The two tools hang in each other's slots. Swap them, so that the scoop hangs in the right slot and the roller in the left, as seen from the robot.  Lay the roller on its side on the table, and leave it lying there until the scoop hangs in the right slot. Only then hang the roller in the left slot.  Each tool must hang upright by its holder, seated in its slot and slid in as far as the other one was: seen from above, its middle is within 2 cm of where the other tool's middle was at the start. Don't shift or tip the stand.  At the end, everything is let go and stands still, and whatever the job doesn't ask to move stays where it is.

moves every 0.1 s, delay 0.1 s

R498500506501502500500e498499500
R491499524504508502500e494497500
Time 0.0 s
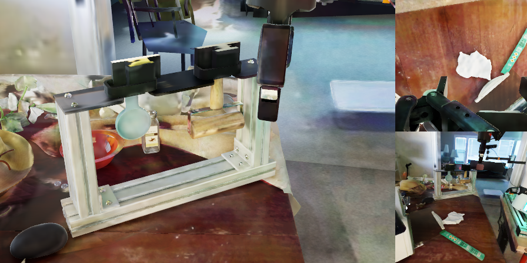C529 R517564373497599485480485403088e631467350

R483498550509517504500e487494501
R476496581513527506500e478490502
R473493607517534508500e470487503
R474490626519539511500e462485506
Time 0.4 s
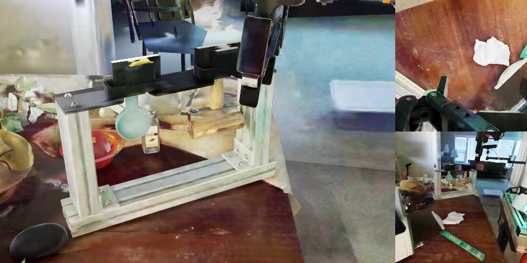C529 R512563391489599498461494408088e628466351

R479488636520541512500e458484509
R487487638519541514500e456485512
R495486632518538514500e456486515
R502487621516534514500e459488516
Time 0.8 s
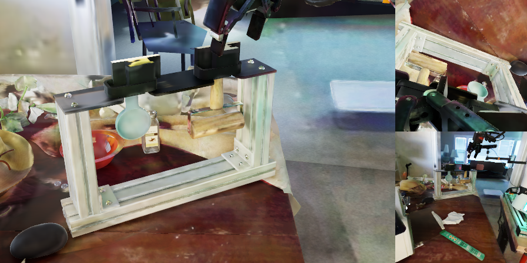C529 R509559431479595525427502431088e619462353

R506488603514529513500e464491516
R507491582511522511500e470493515
R505493556508515507500e478495511
R502496533505509504500e485497507
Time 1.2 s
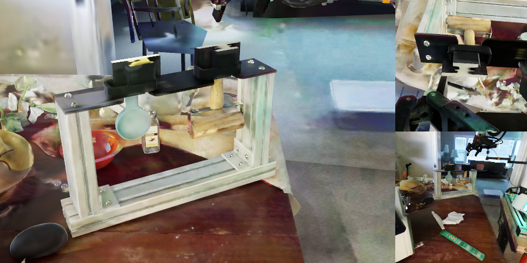C529 R513556458477588542412500452088e611460357

R499496517503504502500
R498497510502502501500
R499497508
R500497507
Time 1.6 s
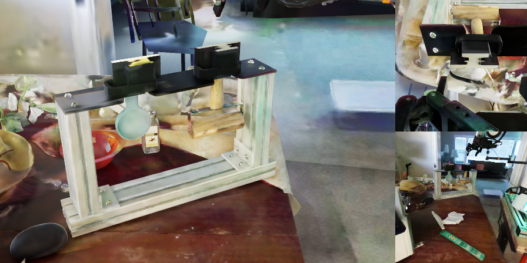C529 R513556460477587544411499455088e609460358

R500497507
R500498506
R501499505
R501500503
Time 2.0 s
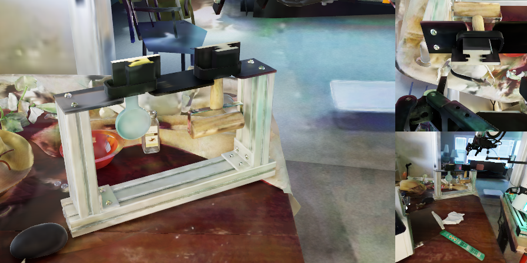C529 R513555462477586545411500455088e609460358

hold
hold
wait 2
R497514501502500501500
R495529503505500503500
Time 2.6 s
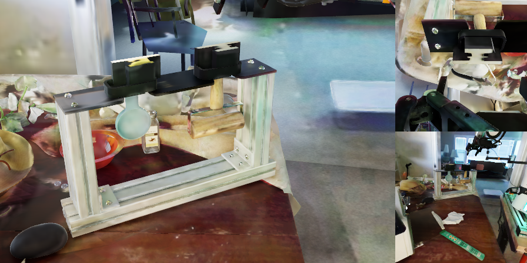C529 R513555462477586546410500455088e607459359

R495536502505500503500
R494544501504499503500
R493542502503499502500
R493534503503500502500
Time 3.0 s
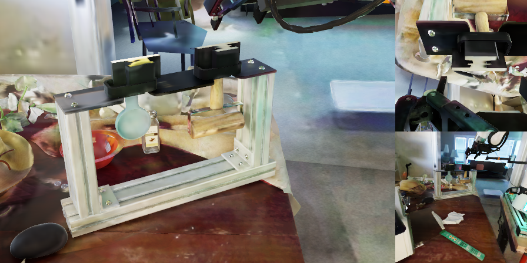C529 R511565464474582551411500455088e600459362

R493528505
R491521508
R490515510
R490509509
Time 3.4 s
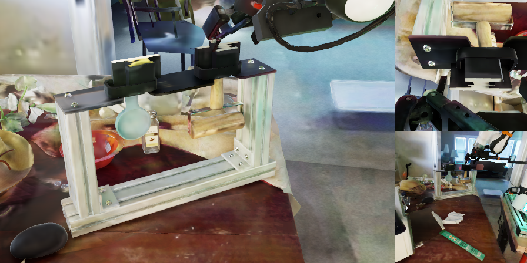C529 R511574466474581552411500455088e592459367

R491508508
R492506507
R493506506
R493506506
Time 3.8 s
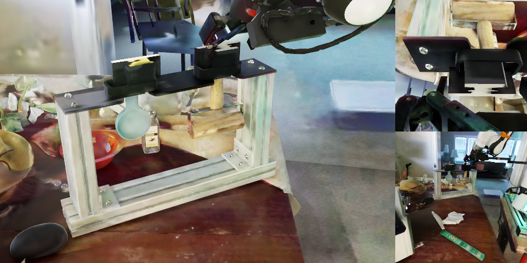C529 R510576468474581552411500455088e588460371

R493506506
R492506506
R493504504
R494502503
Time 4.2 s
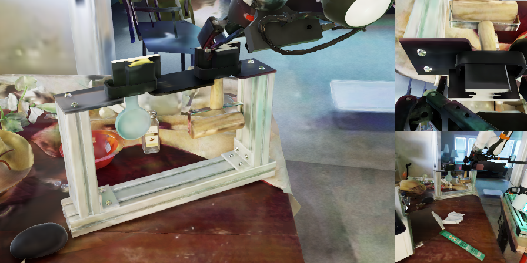C529 R509579469474581552411500455088e586460373

R495500502
R496498501
R496497500
R496497500
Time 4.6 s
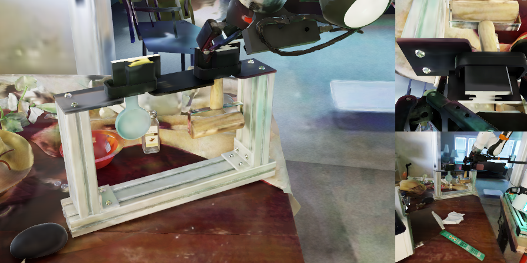C529 R508579470474581552411500455088e585461374

R497498499
R498498500
R500499500
hold
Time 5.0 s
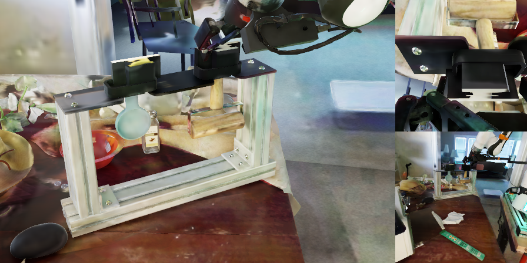C529 R508579470474581553411500455088e585461374

hold
hold
hold
R500500499500500500460
R500500499500500500460
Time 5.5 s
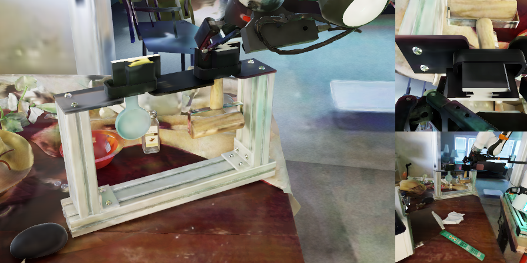C529 R508579470474581553411500455085e585461374

R500500499500500500460
R500500499500500500460
R500500499500500500460
R501500499500500500460
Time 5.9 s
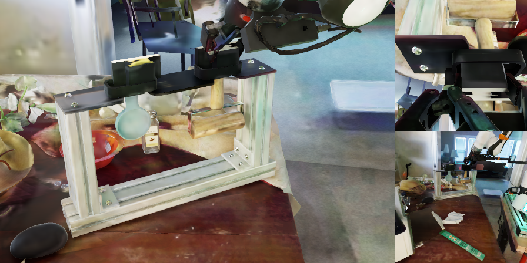C529 R508579470474581553411500455055e585461374

R501500499500500500460
R501500499500500500460
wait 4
R504492496
R508484493
R515483481
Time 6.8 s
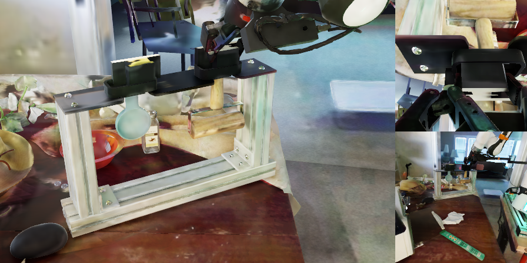C529 R508578470474581552410499456055e586460373

R522483470
R528485460
R531488456
R531492454
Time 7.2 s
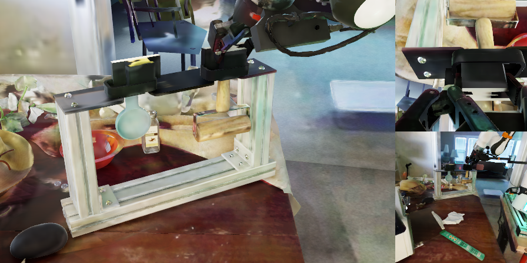C529 R512577460472582551411498455055e592459366

R529496454
R521501460502498496490
R515505466501496493490
R507506475500491487490
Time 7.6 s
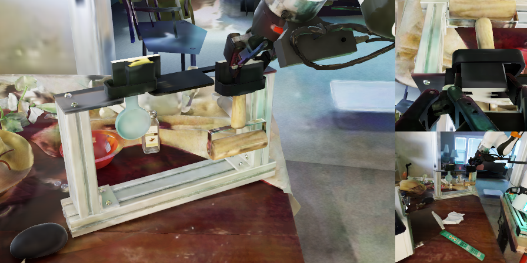C529 R518579447473583550412500452055e599459359

R502507481498487482490
R495510483497484480490
R493514483496483479490
R491519484495482478490
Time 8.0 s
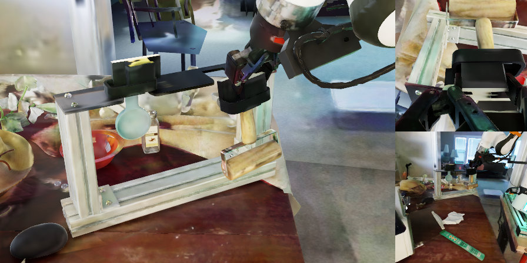C529 R517583441482588544420514441055e600459358

R489523485495482477490
R485526487495481477490
R483528489495481477490
R482529490494481476490
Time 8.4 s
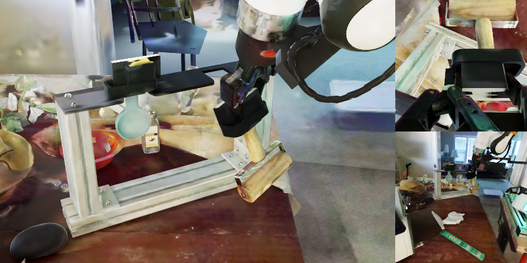C529 R515591434494593537436525427055e595459362

R482529490494482476490
R482528489494482476490
R481528488494481476490
R481529486494481475490
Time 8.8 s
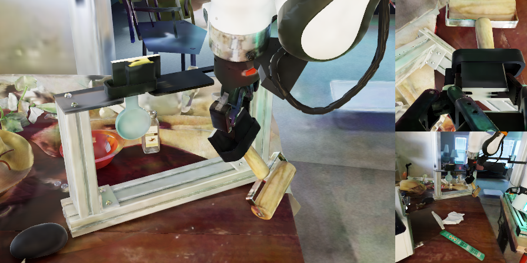C529 R512599430508594532456532416055e583460367

R481529486494481475490
R480529485494482475490
R480529485494482475490
R481529485494482475490
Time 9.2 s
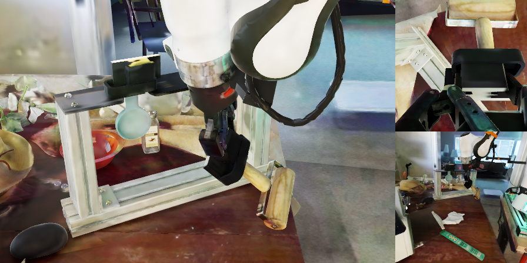C529 R508607425524592530480535408055e570464370

R481529484493482475490
R482529484493482475490
R482529483493482475490
R482529483493482475490
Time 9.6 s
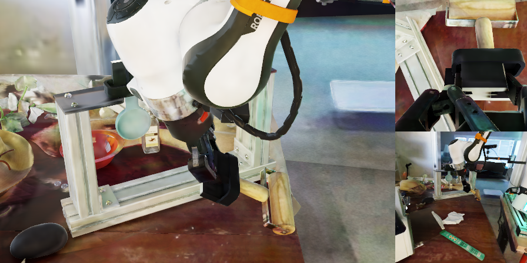C529 R504615421538587531505532405055e556471372

R482529482493483475490
R482529482493483474490
R482529481493483474490
R482529481493483474490
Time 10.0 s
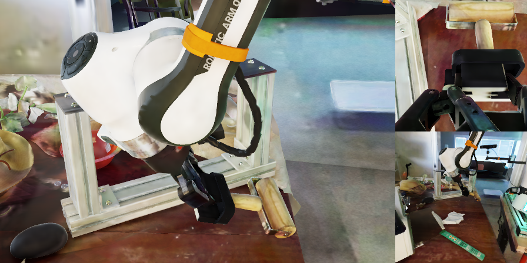C529 R500624416551579534528523407055e543480373

R483528481493483474490
R485524485493483474490
R487520488494483474490
R487520492495487480490
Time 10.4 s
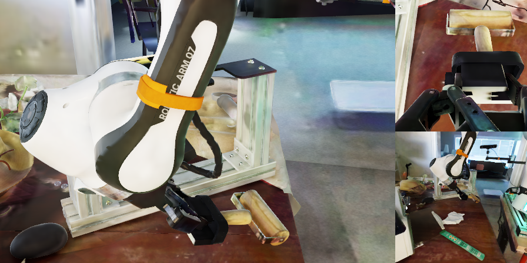C529 R496631412561569539547508412055e532491372

R487522495497491485490
R488523500498495490490
R490522503499497493490
R491521504499498495490
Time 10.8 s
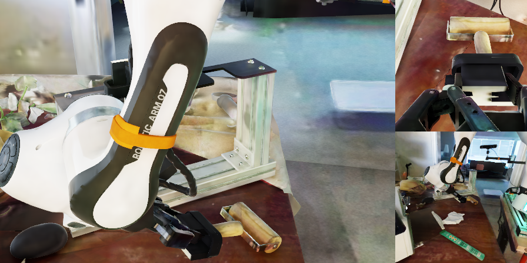C529 R493638411565564541553501415055e525500372

R493515504499498496490
R494512504499498496490
R495510505500498497490
R496509506500499497490
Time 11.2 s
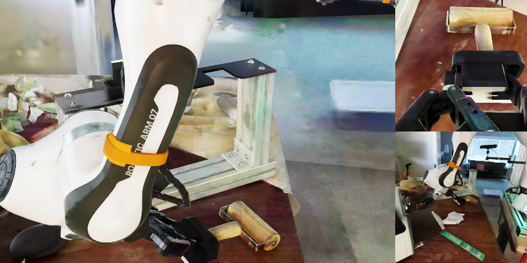C529 R492642411565564542554501416055e523505372

R497509506500499497490
R497510506499499497490
R497510506499499497490
R497509505499499497490
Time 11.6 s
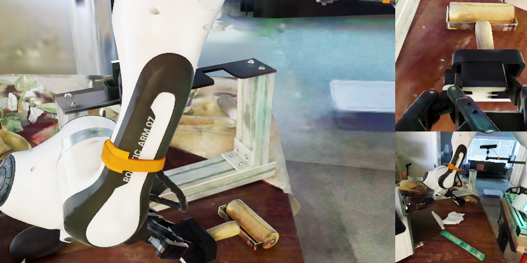C529 R491644412565563542554501416055e522507373

R498507504499499497490
R498505503499499497490
R499503503499499497490
R499502503
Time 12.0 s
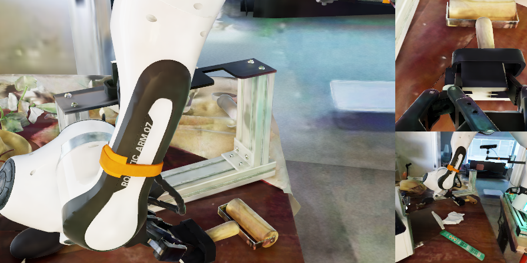C529 R491646413565563542553501416055e521509373

R500501502499499497490
R500501502499499497490
hold
hold
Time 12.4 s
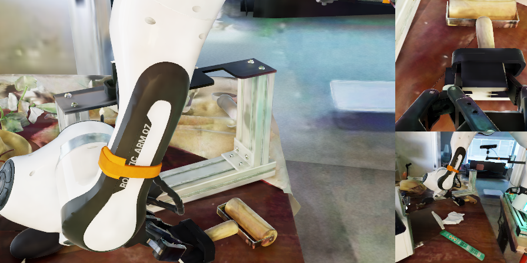C529 R490646414565563542554499416055e521510373

hold
R501498498
R501498498
R501499497
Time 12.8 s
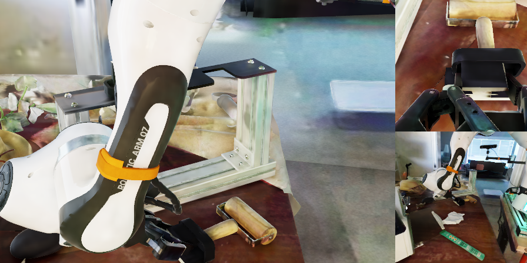C529 R490646414566562542555499416055e521510373

R501499497
R501499498
R501499498
hold
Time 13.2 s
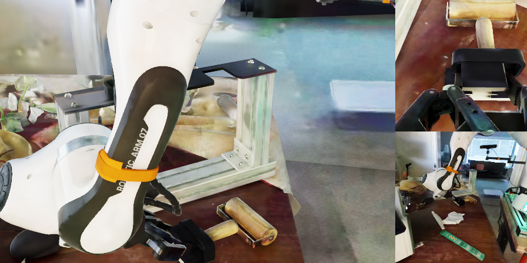C529 R490646414566562542554499416055e521511373

hold
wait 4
R500499500500500501533
R500499500500500501533
R500499500500500501533
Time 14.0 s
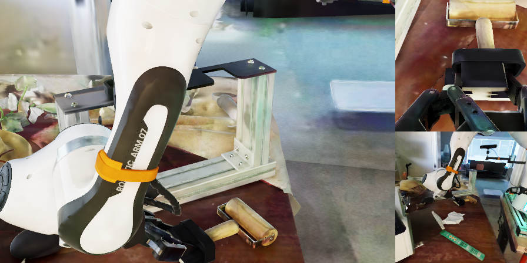C529 R490646414566562542554499416063e521511372

R500499500500500501525
R500499500500500501515
R500499500500500501505
hold
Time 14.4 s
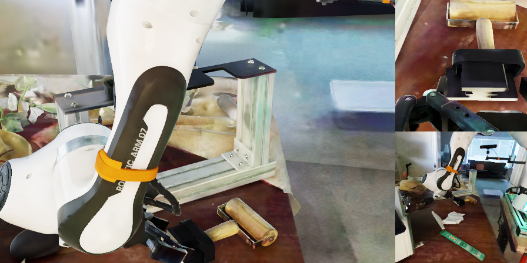C529 R490646414566562542554499416088e521510372

hold
hold
R502501500
R501501500
hold
